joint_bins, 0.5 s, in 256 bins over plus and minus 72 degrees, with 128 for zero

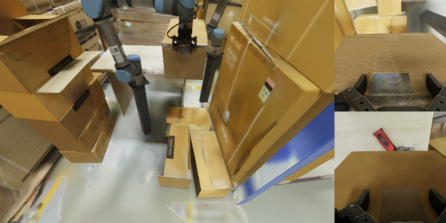R joints -2 -65 -113 -80 104 130, 85 -120 331, -22 20 -95, -66 -75 0, 88. L joints -228 -80 -100 -92 108 -278, -336 249 330, 23 -20 -95, 66 75 1, 88. Camera -1054 850 745, 58 -37 -72, -56 -83 -2

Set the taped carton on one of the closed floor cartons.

145 114 136 138 125 142 255 108 113 143 121 126 104 255
